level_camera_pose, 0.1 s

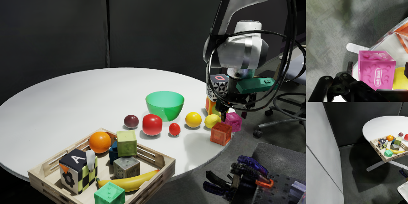R 291 519 921, -1 100 -2, -95 -2 -30, 83. Camera 570, 0 44 90, 100 0 0
R573630480499600498405498470083

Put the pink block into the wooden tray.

R573632482500600500405500470042
